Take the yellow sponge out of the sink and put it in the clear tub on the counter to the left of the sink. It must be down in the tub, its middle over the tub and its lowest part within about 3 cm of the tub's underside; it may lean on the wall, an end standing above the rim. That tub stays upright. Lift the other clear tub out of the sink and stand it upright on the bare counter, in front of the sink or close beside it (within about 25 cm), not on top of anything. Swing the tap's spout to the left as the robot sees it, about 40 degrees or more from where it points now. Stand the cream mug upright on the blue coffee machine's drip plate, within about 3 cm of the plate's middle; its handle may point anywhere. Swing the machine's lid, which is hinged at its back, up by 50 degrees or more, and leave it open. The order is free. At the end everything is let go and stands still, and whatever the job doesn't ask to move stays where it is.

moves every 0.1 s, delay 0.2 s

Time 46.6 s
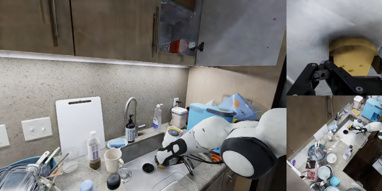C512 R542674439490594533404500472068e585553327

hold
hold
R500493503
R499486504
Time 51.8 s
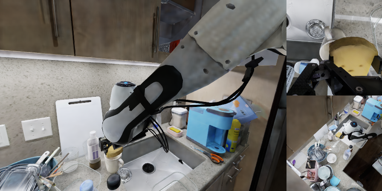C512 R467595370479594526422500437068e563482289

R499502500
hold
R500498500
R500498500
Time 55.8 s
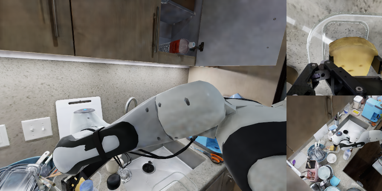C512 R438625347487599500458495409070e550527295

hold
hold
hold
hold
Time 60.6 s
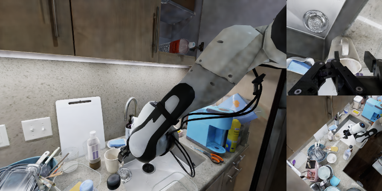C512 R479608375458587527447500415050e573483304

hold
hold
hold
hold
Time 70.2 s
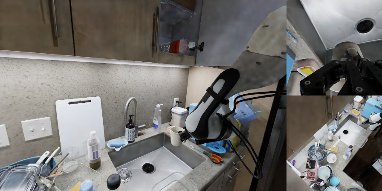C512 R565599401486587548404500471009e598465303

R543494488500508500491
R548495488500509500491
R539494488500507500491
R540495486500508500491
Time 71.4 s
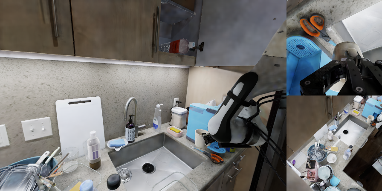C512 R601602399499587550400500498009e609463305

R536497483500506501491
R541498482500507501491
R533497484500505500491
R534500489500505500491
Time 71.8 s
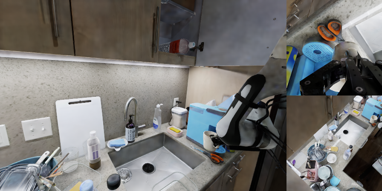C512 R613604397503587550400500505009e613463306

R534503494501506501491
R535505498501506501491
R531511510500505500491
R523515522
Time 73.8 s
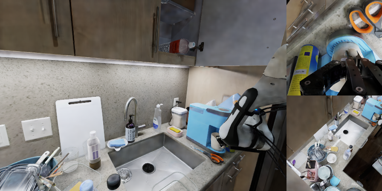C512 R631614413508586551401500516009e621475320

R502504496
R502504496
R502504496
R502504495
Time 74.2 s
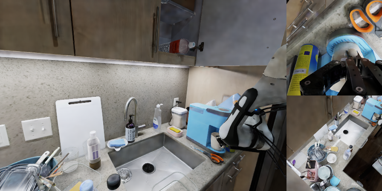C512 R631614414508586551401500515009e621475321

R501503495
R501503495
R501503495
R501503495
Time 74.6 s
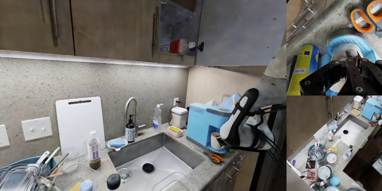C512 R631615414508586551401500515009e621475321

R501503495
R501503495
R501503495
R501503496499501500540
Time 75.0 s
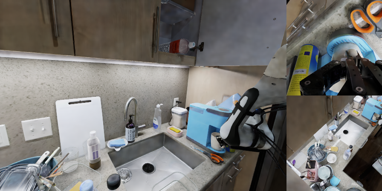C512 R631615414508586550401500515009e621475321

R501503496500501500540
R501502497500500500540
R499497502502500500530
R497494505503500500521
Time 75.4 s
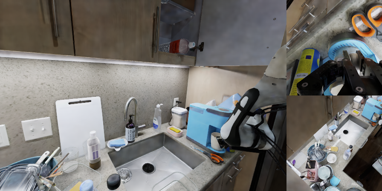C512 R632616412508588548401500516024e621475321

R496494506503499500512
R496494506
R497495505
R498496503
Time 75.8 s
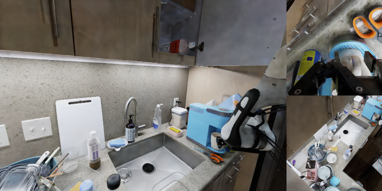C512 R632617411508587548401500516050e622475321

R500497502
R501498501
hold
hold
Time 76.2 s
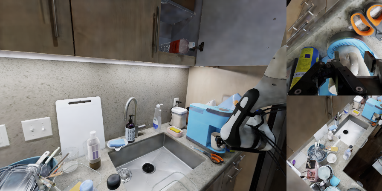C512 R632616412508586550401500515050e622475321

hold
R498493494
R497486487
R497476477
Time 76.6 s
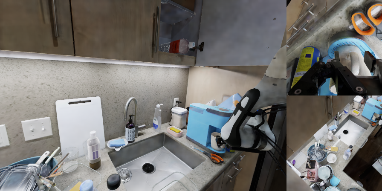C512 R632615413508586550401500515050e622474320

R497467467
R507456466496499500460
R517448469493498500460
R529443475490496501460
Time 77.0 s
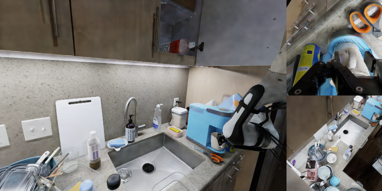C512 R632608409507586551401500515047e623469314

R539440480489494501463
R534441487493494500473
R525443493497495499483
R505452501502496499493
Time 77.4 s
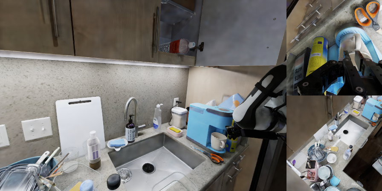C512 R639593406505589545401499513012e626459302

R489459507505497499500
R484465507505497500500
R485469504504498500500
R491470501
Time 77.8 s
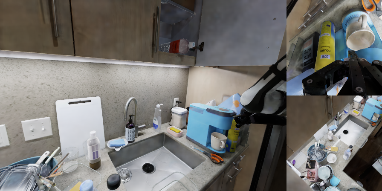C512 R643575409505586550400500509000e627453290

R495470498
R497469495
R497468495499500501500
R496465497500501501500
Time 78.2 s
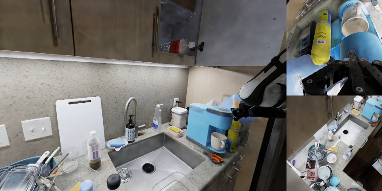C512 R641566410505585553400501508000e625451284

R495463499502501501500
R493460502503501502500
R491459505503501502500
R488459509503501502500
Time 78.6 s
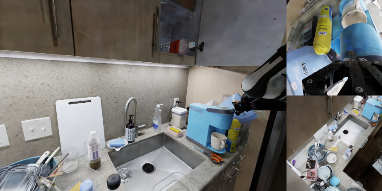C512 R642556410506583555400502508000e623449277

R486459513503501502500
R482461518503500502500
R480463521504500502500
R478467524503500502500
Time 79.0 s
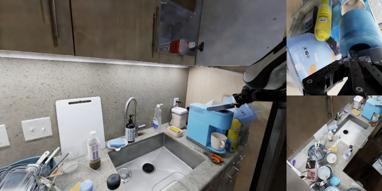C512 R641546412507581558400502509000e622448273

R476471526503500502500
R477477526502500502500
R478481527502500502500
R480486529501501502500
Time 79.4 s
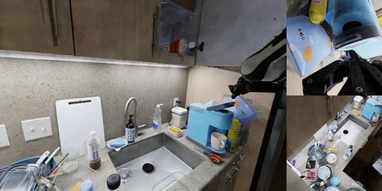C512 R635533419507577564400502508000e621448271

R481490530501501503500
R486497524
R491502517499501503500
R495505504498501502500
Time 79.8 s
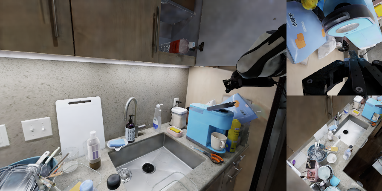C512 R630527425507574567400502508000e621448273

R497506494498501502500
R497504481497500502540
R498503471497500502540
R498502469497500501540
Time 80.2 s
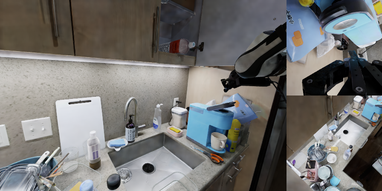C512 R630528426506574567400501509002e621448273

R497500468496500501540
R496500469495500501540
R495500472495499502540
R495501475496499502540
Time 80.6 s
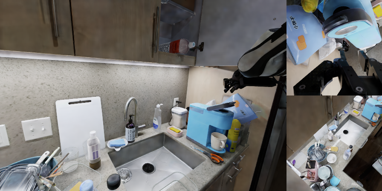C512 R631527419507575566400501510040e619448268

R495502479496499502538
R495503481496499502529
R495503482496498502519
R495502483496498502510
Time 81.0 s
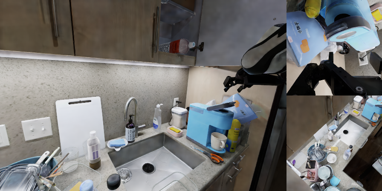C512 R631526415508576564401501510073e618447263

R495502484497498502500
R495502487497499502500
R494503490497499502500
R494504492497498502500
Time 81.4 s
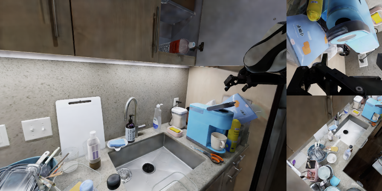C512 R631526411508577563401502510088e617447260

R494504494498498502500
R494504494498498502500
R494504494498499503500
R495503495498499502500
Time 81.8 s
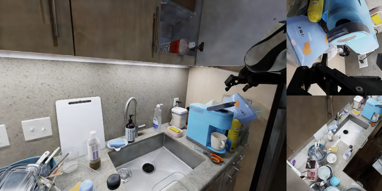C512 R631526411507578563400502510088e617447259

R497501497
R498500499
hold
hold
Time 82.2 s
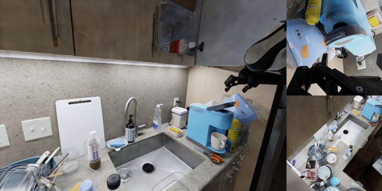C512 R630527409505579561400500509088e618447259

hold
hold
R506508498500499500460
R512515495499499500460
R520525492498498500460
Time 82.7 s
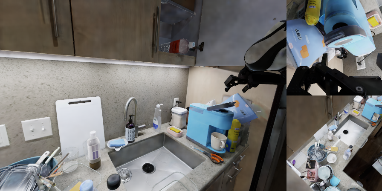C512 R630527409505579561400500508086e618447258

R525532491498498500460
R519525496500498500460
R520528498500498500460
R521530498500498499460
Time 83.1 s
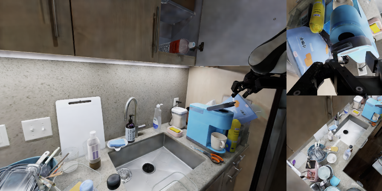C512 R636534405503581558400500507045e620447259

R518525500501498499465
R516530504501499499475
R513534508501499499485
R506537516501499499495
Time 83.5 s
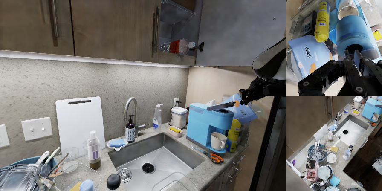C512 R641541402502582557400499505010e622447261

R500538523
R494528530
R490517535502500498500
R491500536503501498500
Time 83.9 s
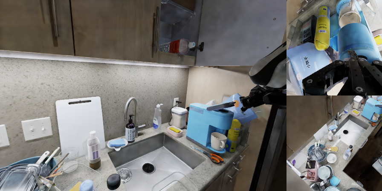C512 R641553404500583555400498503000e623448269

R492487535504501499500
R493477532505502499500
R493472528506502499500
R492471526506502499500
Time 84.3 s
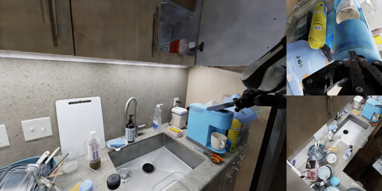C512 R638551411500582557400500501000e623448274

R491470525506502500500
R489469526507502500500
R486468528507502500500
R485469529507502500500
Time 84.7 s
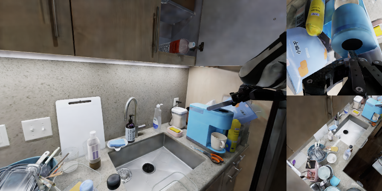C512 R636544416501579561400500502000e623448274

R485472530507502500500
R489480524506502500500
R493488519504502500500
R497494508503502500500
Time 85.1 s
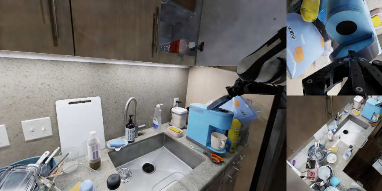C512 R633537420501577564400500502000e623448274

R499497500503502500500
R500496488502501500540
R500495478502501500540
R500495477502501500540
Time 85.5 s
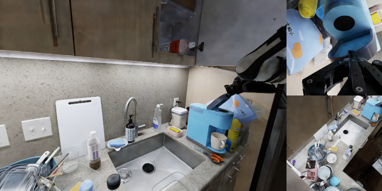C512 R632536421501576565400500502001e622448273

R501493476501501500540
R501493478501501500540
R501494480500501500540
R502495481500501500540
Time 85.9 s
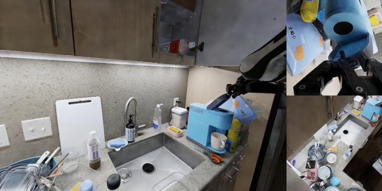C512 R632535416501576565400500502035e622448268

R502496484500501500538
R503497486499501500529
R502497487499501500520
R502497488499501500510
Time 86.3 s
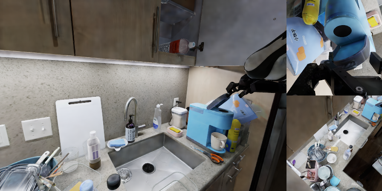C512 R631533410501576565400500502078e622447262

R503497489
R503497492
R503498494
R503499497
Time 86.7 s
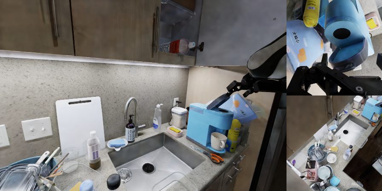C512 R631533408501577564400499502088e622447260

R503499498
R503499499
R503499499
R503499499
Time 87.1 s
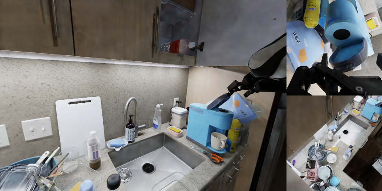C512 R631533407501577564400499502088e622447258

R503499499
hold
hold
hold
hold
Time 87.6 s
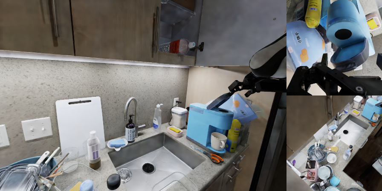C512 R632532407502577564400500503088e622447258

hold
hold
hold
hold
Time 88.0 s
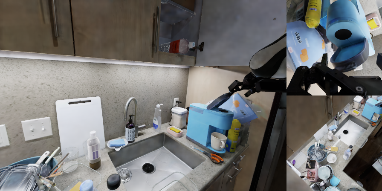C512 R632532407502577564400500503088e622447258

hold
hold
hold
hold
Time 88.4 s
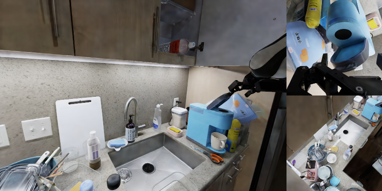C512 R632532407502577564400500503088e622447258

hold
hold
hold
hold
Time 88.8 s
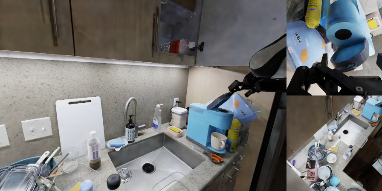C512 R632532407502577564400500503088e622447258

hold
hold
hold
hold
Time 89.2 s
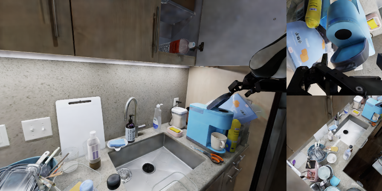C512 R632532407502577564400500503088e622447258

done
